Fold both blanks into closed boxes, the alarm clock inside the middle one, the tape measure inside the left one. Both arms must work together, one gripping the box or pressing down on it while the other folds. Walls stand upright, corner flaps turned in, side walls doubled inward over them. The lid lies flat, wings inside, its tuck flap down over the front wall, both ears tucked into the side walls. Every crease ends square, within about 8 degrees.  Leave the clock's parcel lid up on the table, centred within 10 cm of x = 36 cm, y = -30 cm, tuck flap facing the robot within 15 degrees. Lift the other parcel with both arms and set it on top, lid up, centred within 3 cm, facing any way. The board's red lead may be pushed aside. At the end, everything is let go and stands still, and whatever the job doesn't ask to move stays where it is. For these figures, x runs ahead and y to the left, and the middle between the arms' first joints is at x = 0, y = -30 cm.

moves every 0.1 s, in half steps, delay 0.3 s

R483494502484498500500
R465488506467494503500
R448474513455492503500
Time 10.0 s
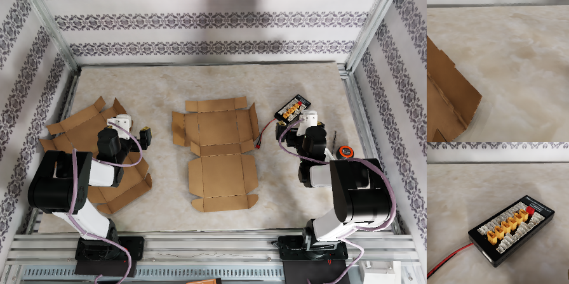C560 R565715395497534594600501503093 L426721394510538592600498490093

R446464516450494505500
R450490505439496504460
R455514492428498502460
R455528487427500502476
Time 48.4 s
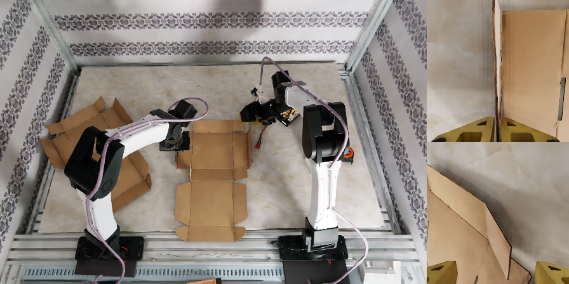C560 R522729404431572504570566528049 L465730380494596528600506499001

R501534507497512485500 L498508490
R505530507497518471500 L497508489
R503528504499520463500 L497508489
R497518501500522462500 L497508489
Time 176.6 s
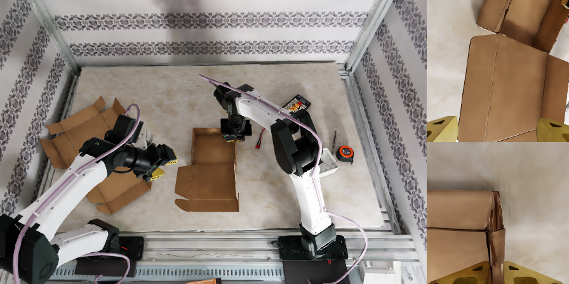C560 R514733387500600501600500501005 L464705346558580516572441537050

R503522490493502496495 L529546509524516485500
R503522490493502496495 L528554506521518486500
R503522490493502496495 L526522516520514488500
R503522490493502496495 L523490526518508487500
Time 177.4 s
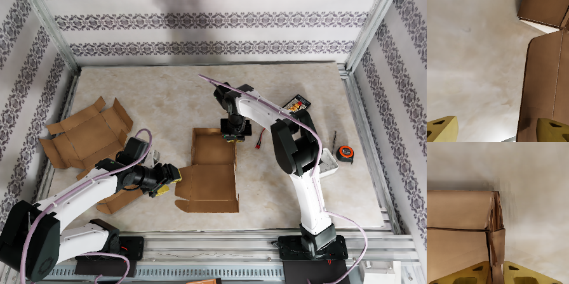C560 R514733387500600501600500501005 L466721343560579515573439532050

R503522490493502496495 L566470517512506490500
R503522490493502496495 L564472525511500492500
R503522490493502496495 L543468534514496491500
R503522490493502496495 L526462541516494491500
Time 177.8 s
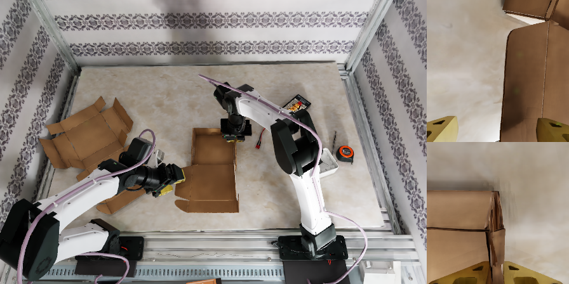C560 R514733387500600501600500501005 L470721342561578514573437528050

R503522490493502496495 L515460540516500504500
R503522490493502496495 L515460535515508519500
R503522490493502496495 L515458531511512526500
R503522490493502496495 L510470519508514532500
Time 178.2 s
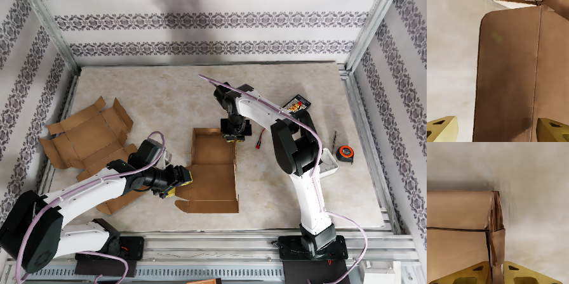C560 R514733387500600501600500501005 L474721342561578514574438527050

R503522490492502498495 L502478513507514533500
R503522490492502498495 L500480509506514535500
R503522490493502496495 L498482508504516534500
R503522490493502496495 L498482508504516534500
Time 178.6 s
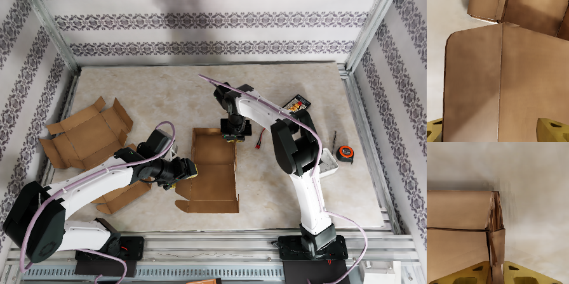C560 R514733387500600501600500501005 L478717346551585513582448522050

R503522490493502496495 L496486507504516534500
R503522490493502496495 L495488504503516536500
R503522490493502496495 L494490506503516536500
R503522490493502496495 L494490506503516536500
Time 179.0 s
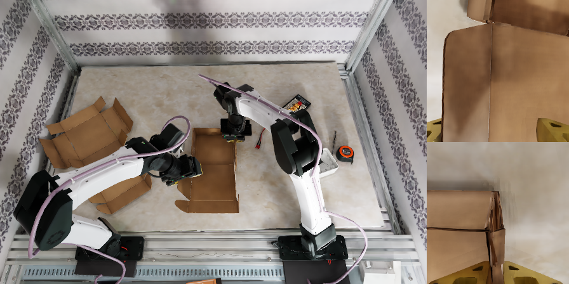C560 R514733387500600501600500501005 L480715346538592510591461516050

R503522490493502496495 L493490505504516534500
R503522490492502498495 L491488504503514536500
R503522490492502498495 L489488503503514536500
R503522490493502496495 L488488505503516536500
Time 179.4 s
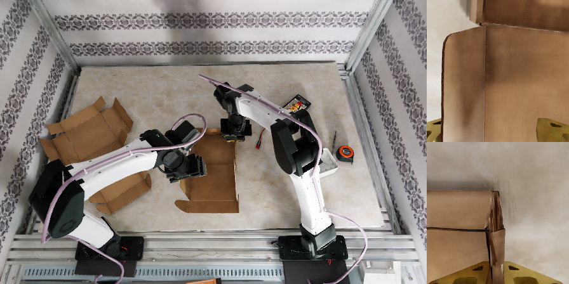C560 R514733387500600501600500501005 L481715346524597509596475509050

R503522490493502496495 L485490503503516538484
R503522490493502496495 L484490505503516538484
R503522490493502496495 L485490503502516539491
R503522490493502496495 L483490502502516539500
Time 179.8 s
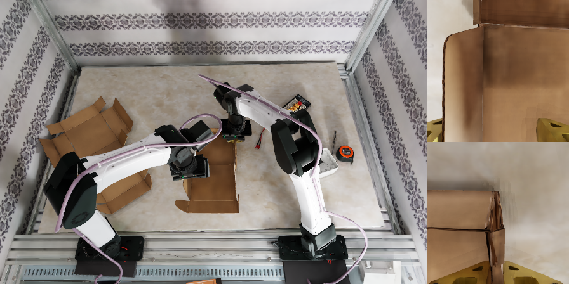C560 R514733387500600501600500501005 L482715347510599508599490503043

R503522490493502496495 L486490501502510526500
R503522490493502496495 L487490502501506512500
R503522490492502498495 L487488502502502505500
R503522490492502498495 L487488502
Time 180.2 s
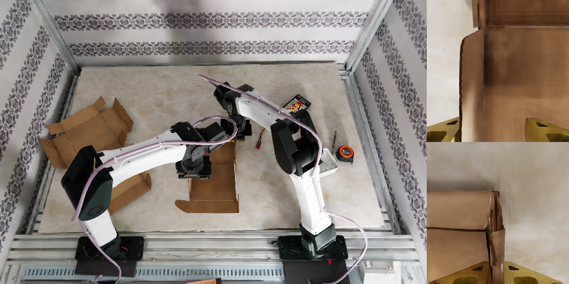C560 R514733387500600501600500501005 L483716347497600509600503498035

R503522490493502496495 L487488502
R503522490493502496495 L487488502
R503522490493502496495 L487488502500502504466
R503522490493502496495 L487488502500502504466
R503522490493502496495 L492490502501502503487
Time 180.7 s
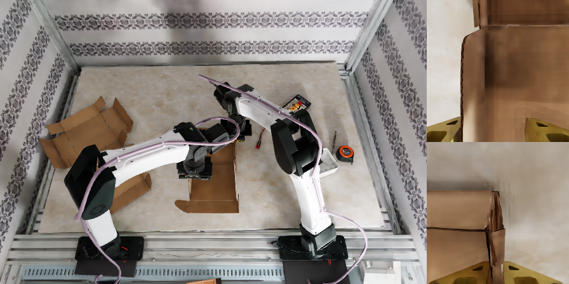C560 R514733387500600501600500501005 L483716346495599509600505497035

R501522489492502498495 L507490504
R501522489494502499495 L507490504
R501522489492502498495 L507490504
R501522489492502498495 L507492504500502496529
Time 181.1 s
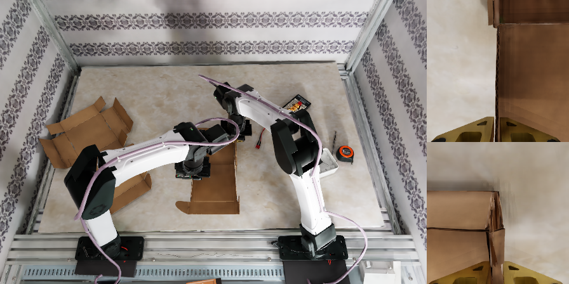C560 R514733387500600501600500501005 L481716346492599509600509497001

R501520489494500499495 L508492502500502496529
R501522489494500499495 L504496500499500497519
R501522489492500498495 L498504495
R501522489492500498495 L498504495
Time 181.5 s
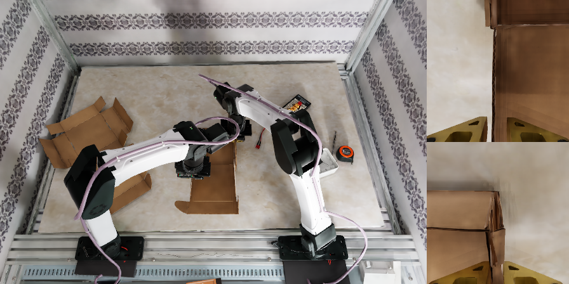C560 R514733387500600501600500501005 L482714347493599510600507495028

R501522489494500499495 L497504496
R503522490494500499495 L498466492
R503522490492500498495 L499428488
R501522489494500499495 L497412480506492492521
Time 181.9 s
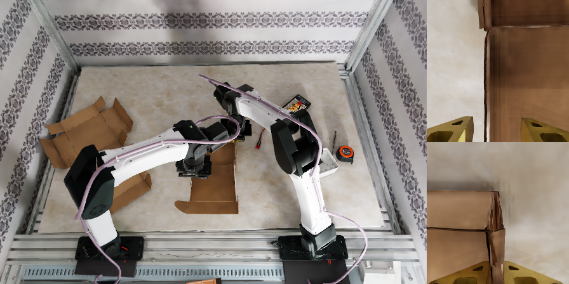C560 R514733387500600501600500501005 L483714347494599509600507495029

R501520489494500499495 L489420469511484483521
R503522490492500498495 L474452452515474476511
R503522490492500498495 L471480448516468470500
R501522489492500498495 L475498453517466468500
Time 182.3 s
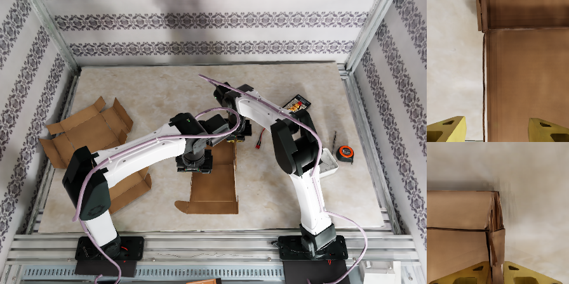C560 R514733387500600501600500501005 L484703346500599513600501497049

R501520489494500499495 L491498466522464464500
R501522489492500498495 L503490474526464460500
R501522489492500498495 L501486478529462459500
R501522489492500498495 L498484483529462459500
